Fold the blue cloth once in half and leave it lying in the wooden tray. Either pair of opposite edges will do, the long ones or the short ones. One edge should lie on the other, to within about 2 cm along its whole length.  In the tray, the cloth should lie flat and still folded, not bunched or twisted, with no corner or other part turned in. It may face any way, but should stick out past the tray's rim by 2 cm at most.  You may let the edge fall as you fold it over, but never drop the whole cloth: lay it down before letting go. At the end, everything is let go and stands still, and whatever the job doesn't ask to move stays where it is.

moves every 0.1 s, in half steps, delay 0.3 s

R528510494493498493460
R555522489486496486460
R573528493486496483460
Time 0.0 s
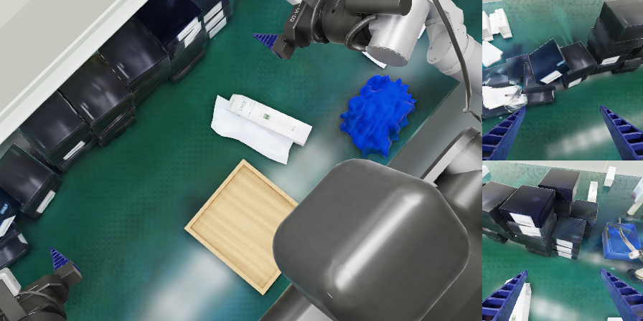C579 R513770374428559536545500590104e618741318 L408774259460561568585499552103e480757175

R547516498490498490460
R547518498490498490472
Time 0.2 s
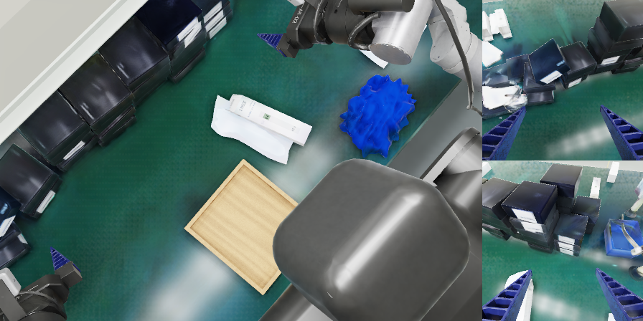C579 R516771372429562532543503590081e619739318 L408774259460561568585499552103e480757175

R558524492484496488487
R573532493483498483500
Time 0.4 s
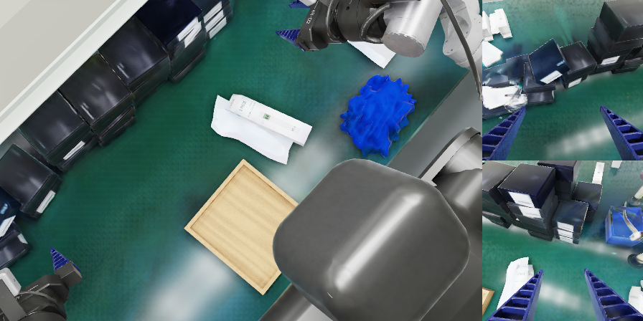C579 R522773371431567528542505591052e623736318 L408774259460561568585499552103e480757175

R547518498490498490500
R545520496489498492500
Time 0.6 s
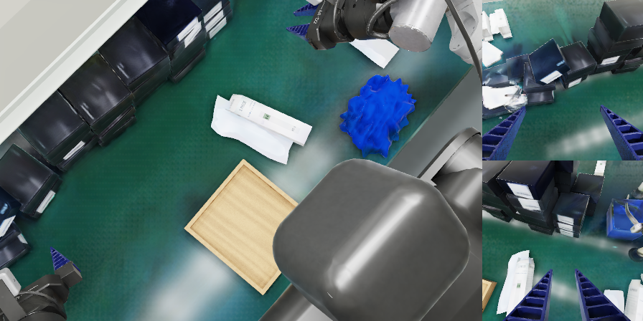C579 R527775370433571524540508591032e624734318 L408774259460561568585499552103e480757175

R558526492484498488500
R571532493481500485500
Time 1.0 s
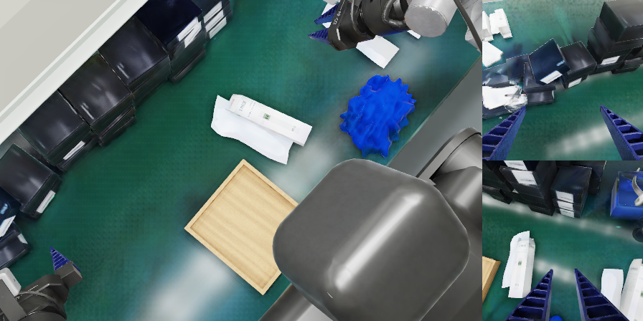C579 R537780368439578514539514591031e628730318 L408774259460561568585499552103e480757175

R563532492481500488500
R565532493481500488500
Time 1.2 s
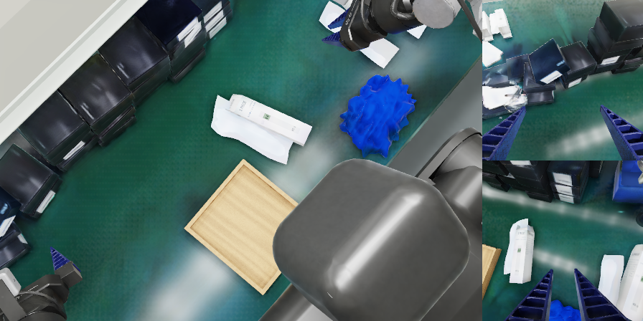C579 R544783367443582508539518591031e629728318 L408774259460561568585499552103e480757175

R566534489481500488500
R562536490481500488500
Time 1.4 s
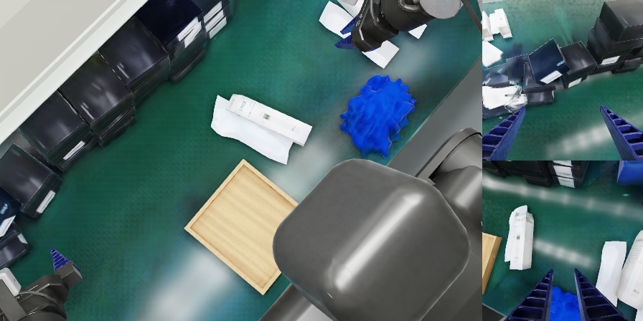C579 R551786366447585502538522590031e630726319 L408774259460561568585499552103e480757175

R561536489481500488500
R559536490480500489500
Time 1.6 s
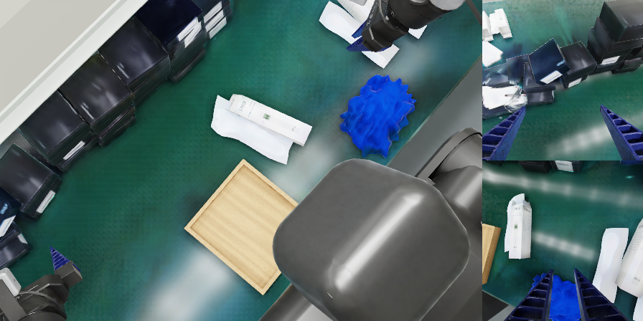C579 R557789365450587496539526588031e630725319 L408774259460561568585499552103e480757175

R554532491481502490500
R554534491481502490500
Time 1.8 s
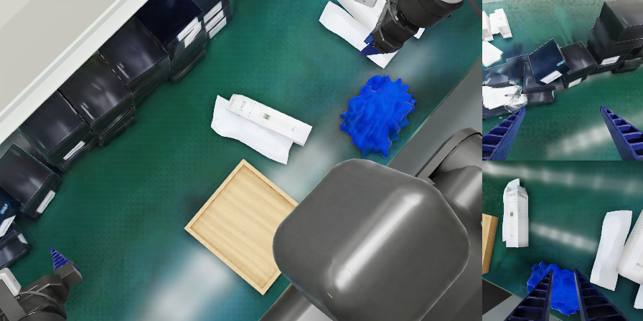C579 R563793363454588490540530586031e630724320 L408774259460561568585499552103e480757175

R556538490480502489500
R551536491483502489500
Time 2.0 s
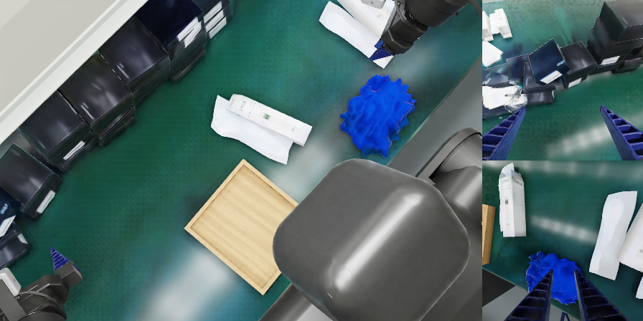C579 R569797362457589484541535584031e629724321 L408774259460561568585499552103e480757175

R549536492483502492500
R549538492483502492500
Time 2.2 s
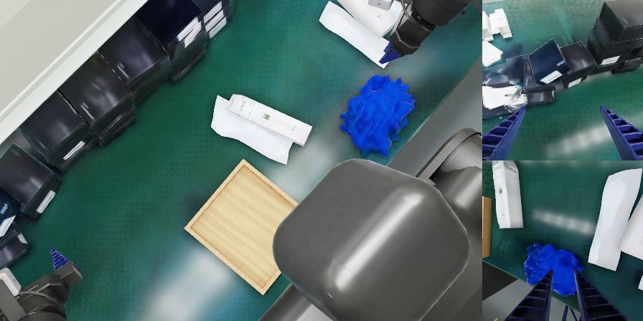C579 R575800361460589478543539582031e628724322 L408774259460561568585499552103e480757175

R544534492483504492500
R524520495491502495500
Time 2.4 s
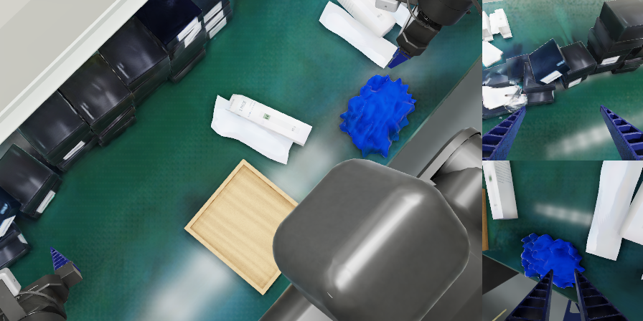C579 R580804360464589473544542579031e626724324 L408774259460561568585499552103e480757175

R518518498493502496500
R520520497493500496500
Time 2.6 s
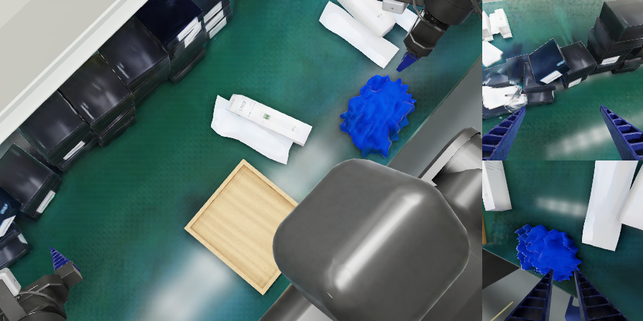C579 R585808359466588467546546576031e624725325 L408774259460561568585499552103e480757175

R521520495493502496500e485496516
R517514497494502497500e489492514
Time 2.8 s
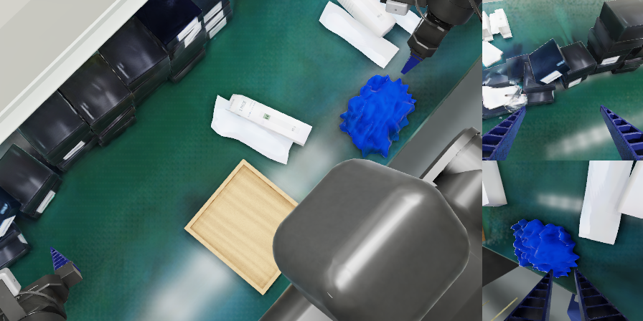C579 R587810359467588465547547574031e622726327 L408774259460561568585499552103e480757175

R517512500494500497500
R510510498
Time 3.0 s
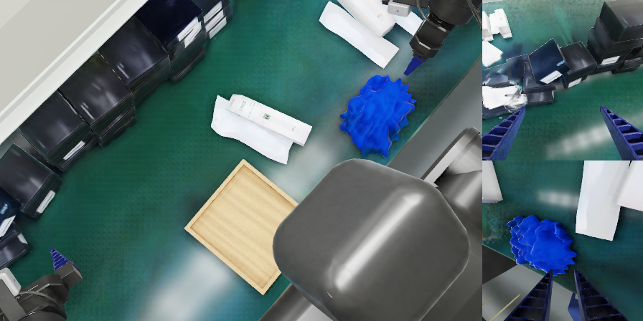C579 R589812358468587463548549573031e621726328 L408774259460561568585499552103e480757175

R507510498496502499500
R510510498
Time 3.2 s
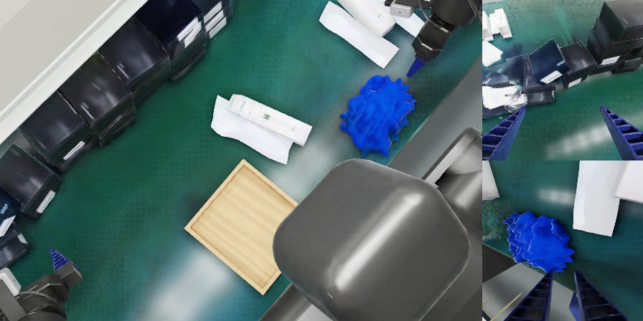C579 R591813358469587461549550572031e620726329 L408774259460561568585499552103e480757175

R510508498497502497500
R508508497
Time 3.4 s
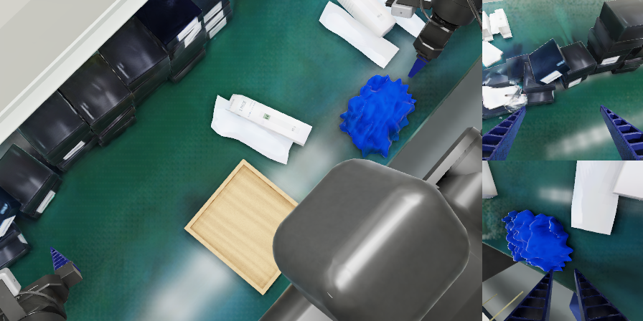C579 R592814358469586460549551571031e619726330 L408774259460561568585499552103e480757175

R503504500
Re495494509
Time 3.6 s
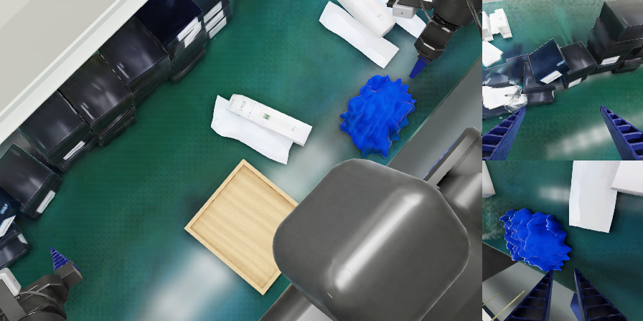C579 R593815358469586459550551570031e618727330 L408774259460561568585499552103e480757175

hold
hold
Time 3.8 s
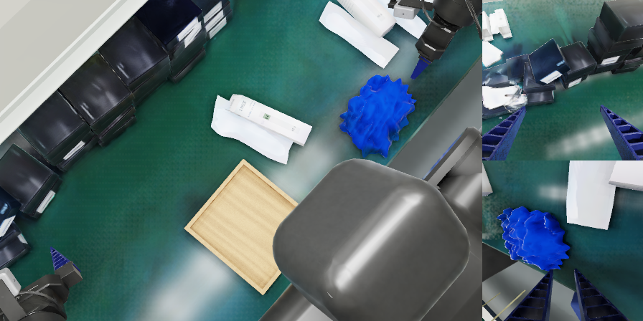C579 R594815357470586459550551570031e617727331 L408774259460561568585499552103e480757175

hold
hold
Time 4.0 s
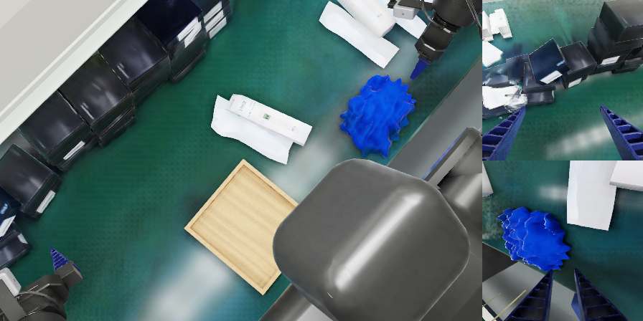C579 R594816357470586459550551570031e617727331 L408774259460561568585499552103e480757175

hold
hold
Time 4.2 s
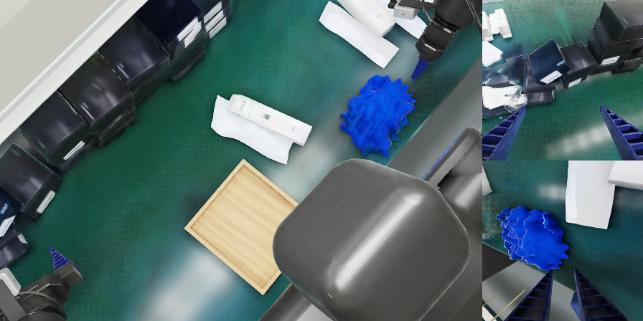C579 R594816357470586459550551570031e617726331 L408774259460561568585499552103e480757175

hold
hold
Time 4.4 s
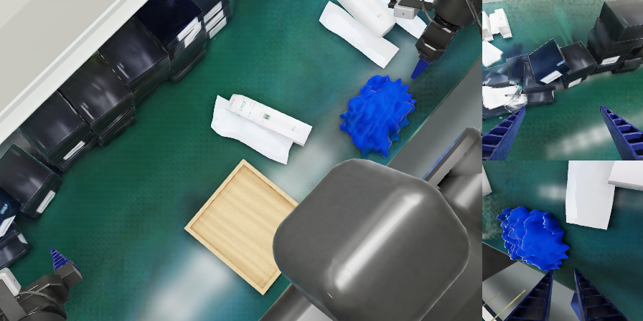C579 R594816357470586459550551570031e617726331 L408774259460561568585499552103e480757175

R497504497
R493508496499498501500
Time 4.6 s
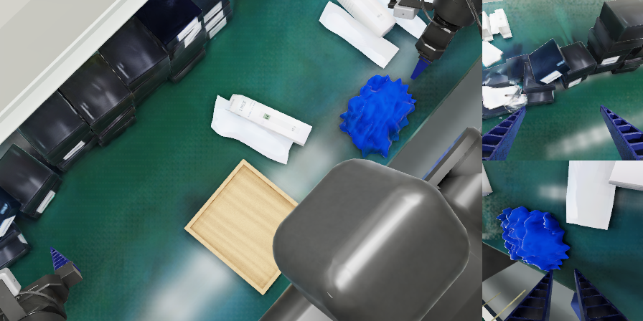C579 R594816357470586459550551570031e617726331 L408774259460561568585499552103e480757175

R493508493
R493508493
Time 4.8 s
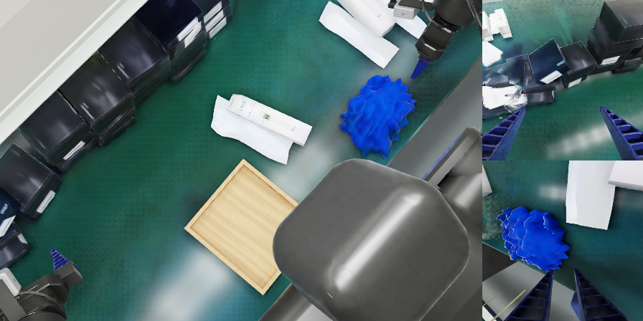C579 R594816358470586459550551570031e617726331 L408774259460561568585499552103e480757175

R493508493
R493508493
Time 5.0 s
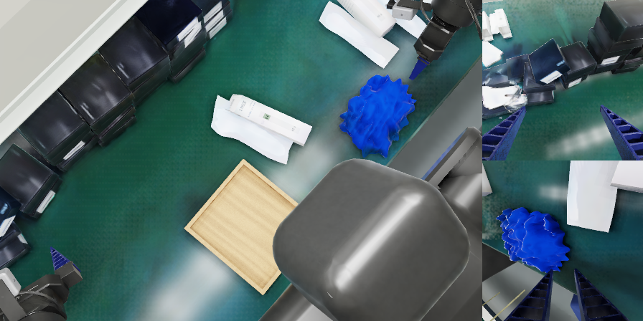C579 R593816357470586458549552570031e616727331 L408774259460561568585499552103e480757175

R496508493
R494510492
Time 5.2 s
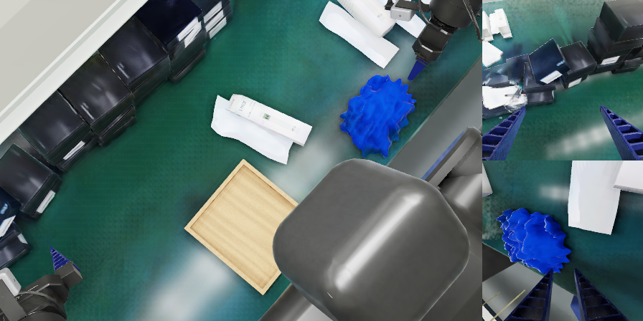C579 R592817357469586458549552570031e616727331 L408774259460561568585499552103e480757175

R496510493499498499500
R496510493
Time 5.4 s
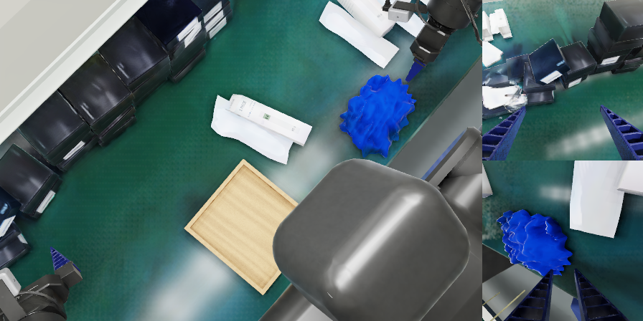C579 R591817357469586458549552570031e616728331 L408774259460561568585499552103e480757175

R493508493
R493508493e500496503
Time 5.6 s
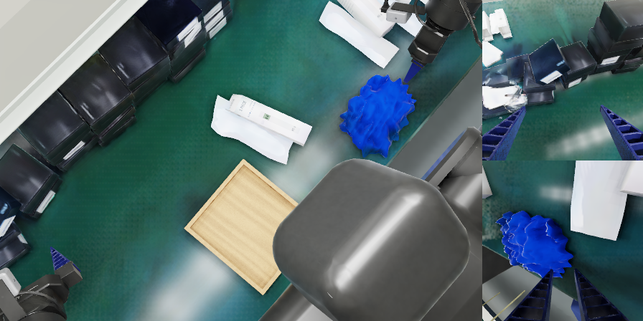C579 R591818356470586458549552570031e616728331 L408774259460561568585499552103e480757175

R493508493e499496504
R496508493
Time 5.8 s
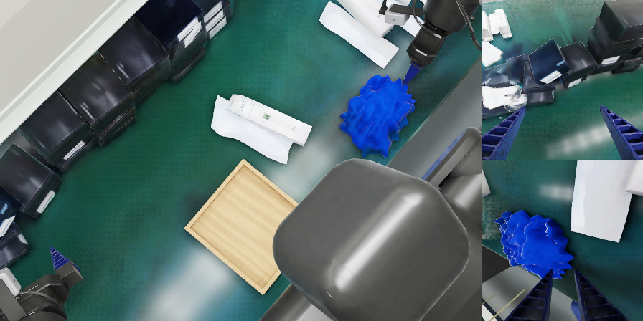C579 R590819356470586458549552570031e615728331 L408774259460561568585499552103e480757175

R493506496
R496508496
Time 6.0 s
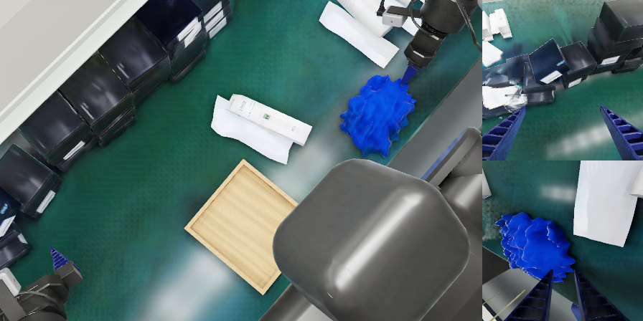C579 R589820355470585458549552570031e615728331 L408774259460561568585499552103e480757175

R499508499
R500508497
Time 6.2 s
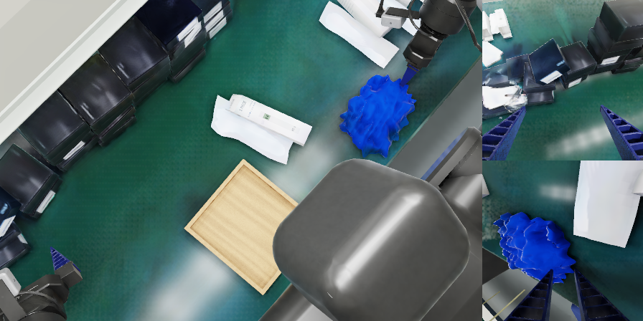C579 R589821355470586458549552570031e615728331 L408774259460561568585499552103e480757175

R499508499
R500510497
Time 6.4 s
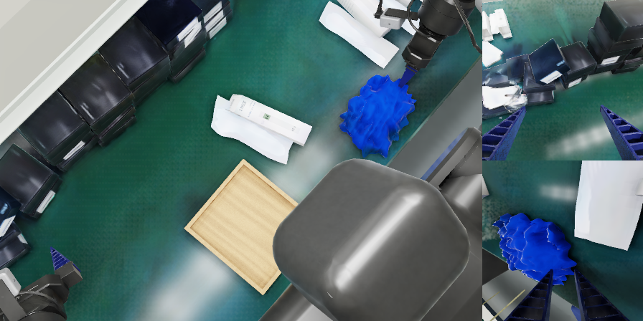C579 R588821355470586458549552570031e615729331 L408774259460561568585499552103e480757175

R500510500
R501510499
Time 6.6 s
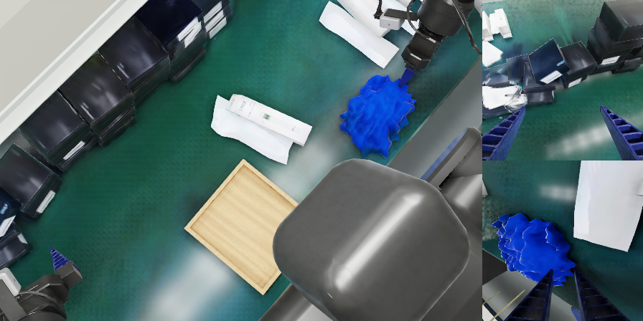C579 R588822355470586458549552570031e615729331 L408774259460561568585499552103e480757175

R500508497
R500508497
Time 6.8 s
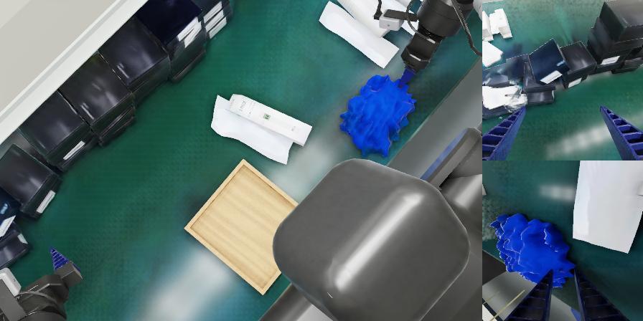C579 R588823355470586458549552570031e614729331 L408774259460561568585499552103e480757175

R500510497
R500500500
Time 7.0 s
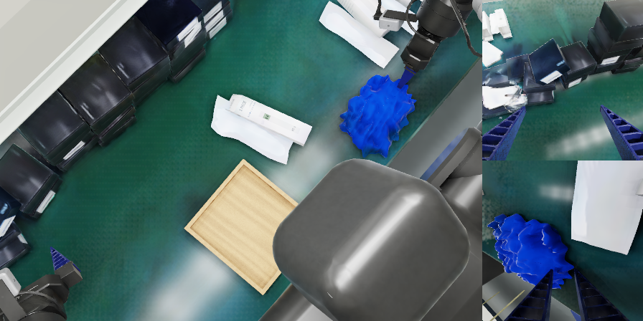C579 R588823355470586458549552570031e613730331 L408774259460561568585499552103e480757175

hold
hold
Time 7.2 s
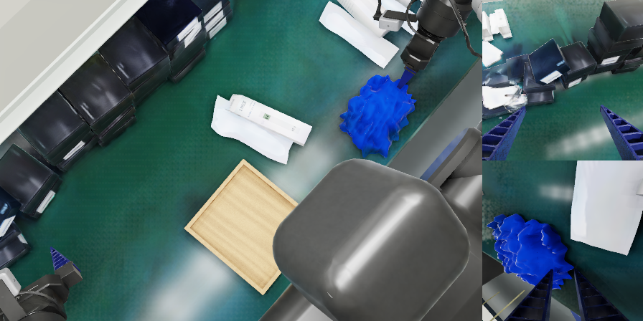C579 R588824355470585457549552570031e613730332 L408774259460561568585499552103e480757175

hold
R501504499
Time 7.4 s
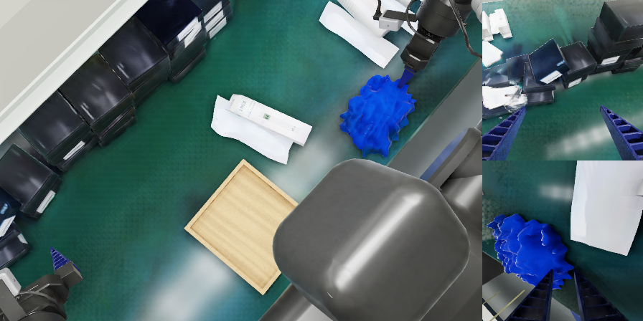C579 R588824355470585457548552570031e613730332 L408774259460561568585499552103e480757175

R500506497
R498508493500500500469
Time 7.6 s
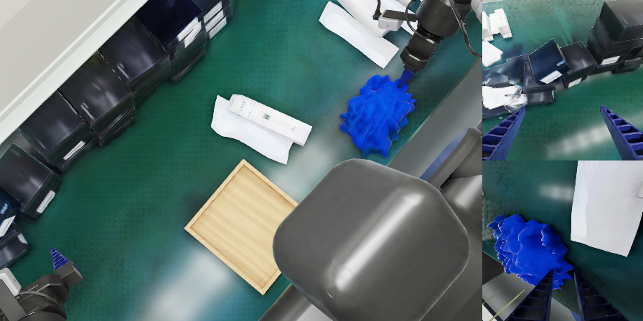C579 R588823355470585457548552570031e613730332 L408774259460561568585499552103e480757175

R496510490500500500469
R496508487499500501480
R496506487497500500482
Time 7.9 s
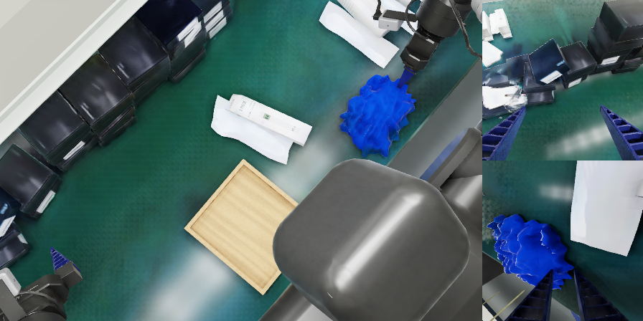C579 R588824355470586458549552570025e613730332 L408774259460561568585499552103e480757175

R496508487497500500482
R496508487497498500482
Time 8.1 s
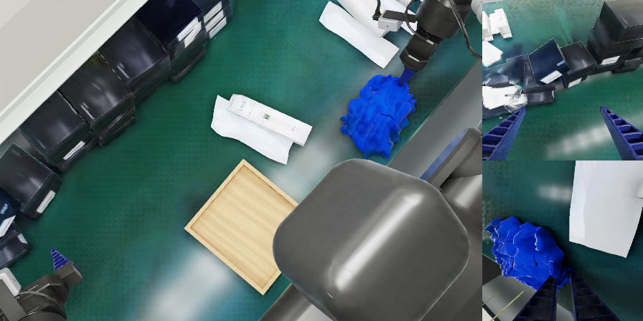C579 R588824355470586458549551571019e613730331 L408774259460561568585499552103e480757175

R496508487
R496508487
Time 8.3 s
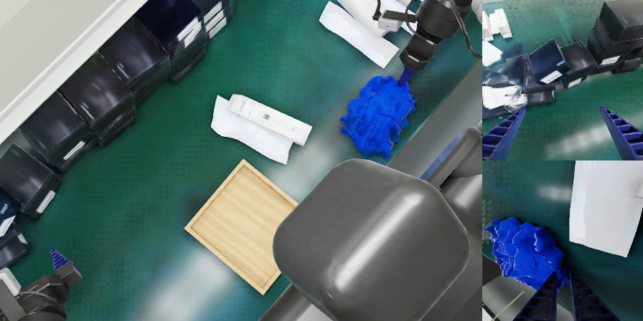C579 R588824355470586459549551570018e613730331 L408774259460561568585499552103e480757175

R496508487
R496508487
R496508490
R496508490
R496508490
R496508490
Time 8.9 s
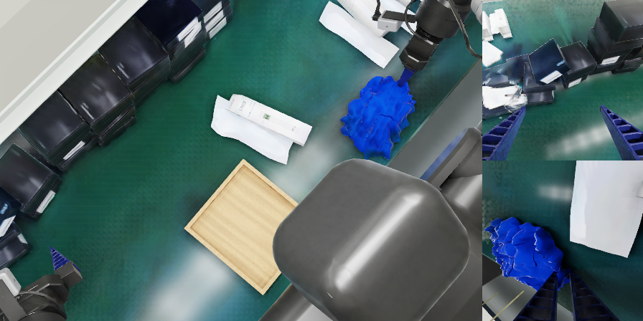C579 R588824355471586458549551571018e613730331 L408774259460561568585499552103e480757175

R496508490
R496508490
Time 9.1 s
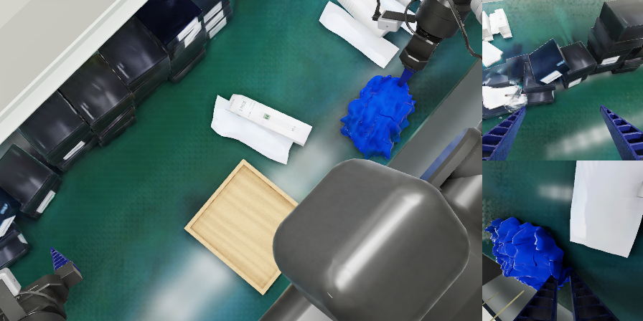C579 R588824355471586458549551570018e613730331 L408774259460561568585499552103e480757175

R496508490
R496508490
R496508490
R496508490
R496508490
R496508490
R496508490
R496508490
R496510490
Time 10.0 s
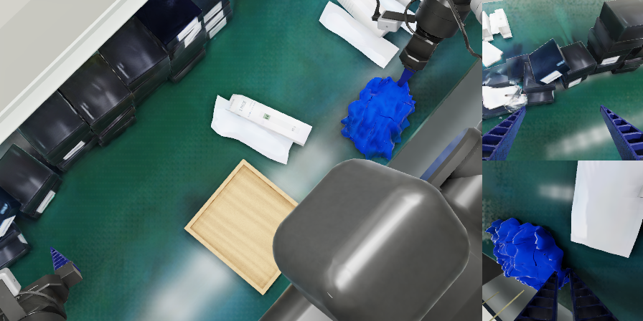C579 R588824355471586458549551571017e613730331 L408774259460561568585499552103e480757175

R496510490
R497510492
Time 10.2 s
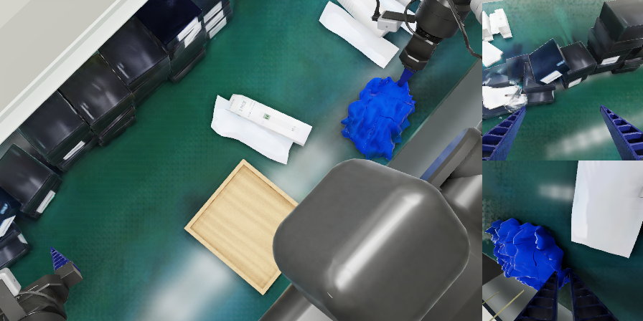C579 R588824355471586458549551571016e613730331 L408774259460561568585499552103e480757175

R497510492
R497510492
R497510492
R497510492
R497510492
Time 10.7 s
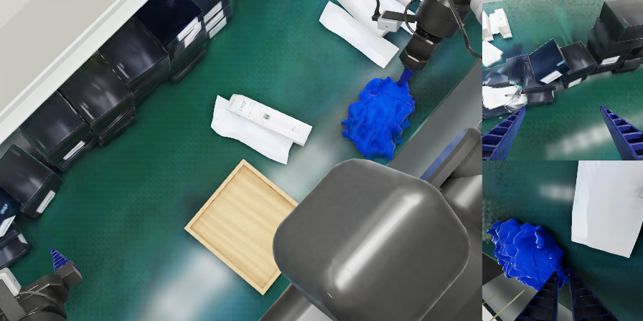C579 R588824355471586458549552570016e613730331 L408774259460561568585499552103e480757175

R497510492
R497510492
R497510492
R497510492
R497510492
R498510493500502500489
R500506494500502500489
R500506494500500500489
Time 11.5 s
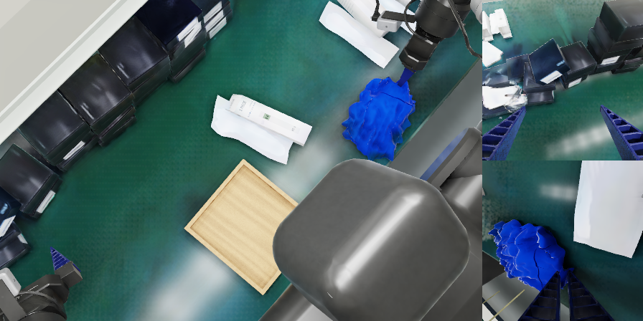C579 R588823354471585457548552570011e613730331 L408774259460561568585499552103e480757175

R500506494
R500506494
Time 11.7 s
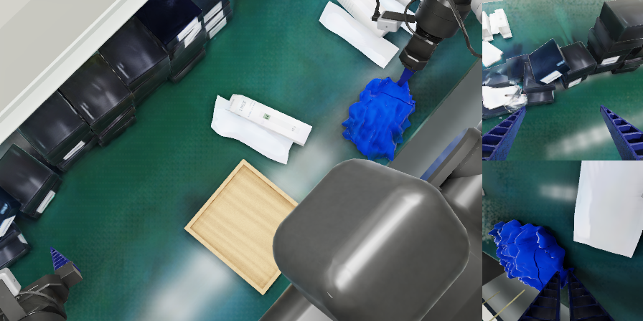C579 R588823354470586457549552570011e614730331 L408774259460561568585499552103e480757175

R500506494
R498476490507500496490
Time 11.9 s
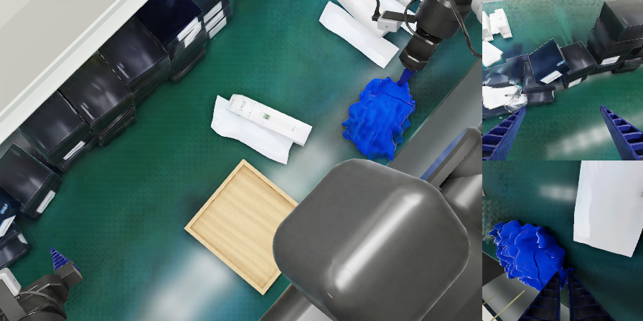C579 R588823354470586458549552570011e614730331 L408774259460561568585499552103e480757175

R496444487515500490490
R488418478522498485490
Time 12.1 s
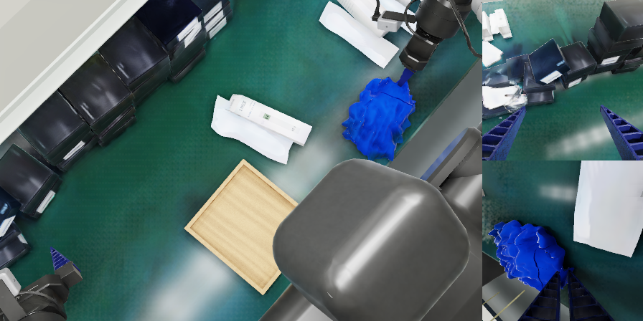C579 R588823354470586458549552570011e615730331 L408774259460561568585499552103e480757175

R480412469528498483490
R474410452528498480490
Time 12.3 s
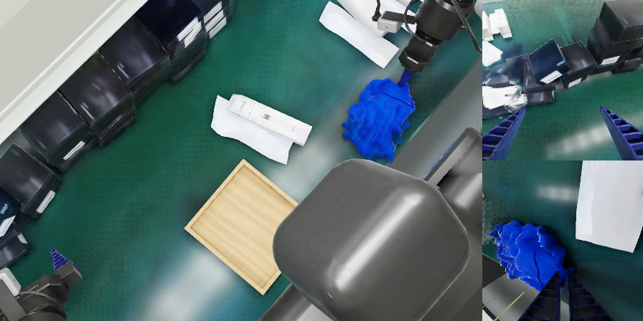C579 R588820353472588461552548571011e619726329 L408774259460561568585499552103e480757175

R466410445528500480490
R461410440525500483490
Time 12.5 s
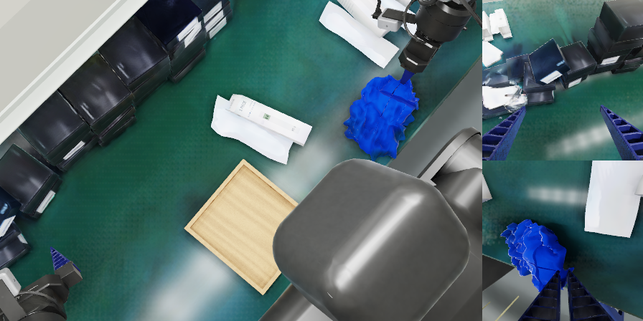C579 R586812352478593470556537574011e628717326 L408774259460561568585499552103e480757175

R456408439521500484490
R458432443515500487490
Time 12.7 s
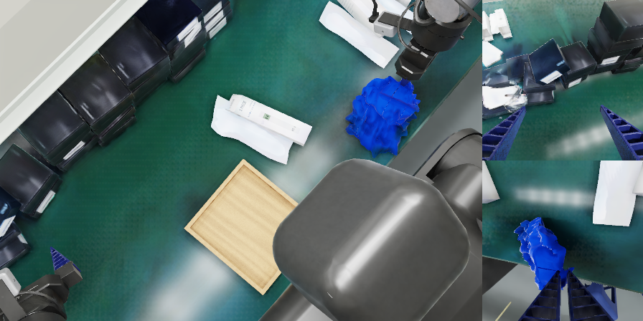C579 R584803348485597480560525576010e633706324 L408774259460561568585499552103e480757175

R457458447513498493490
R461470451510498493490
